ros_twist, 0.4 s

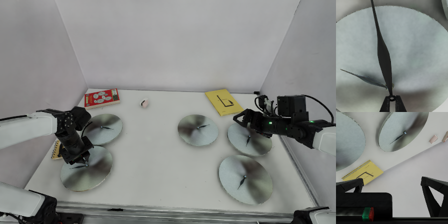R 343 -276 184, 65 45 -61, -9 85 52, 96. L 213 357 66, 3 -1 -100, 72 -70 3, 9. Camera -148 9 691, 73 3 -69, 5 -100 1

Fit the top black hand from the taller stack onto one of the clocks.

right_twist: {linear: {x: 0.000, y: 0.000, z: 0.000}, angular: {x: 0.00, y: 0.00, z: 0.00}}
right_gripper: {position: 0.096}
left_twist: {linear: {x: -0.006, y: -0.009, z: 0.000}, angular: {x: -0.01, y: -0.01, z: -0.07}}
left_gripper: {position: 0.000}
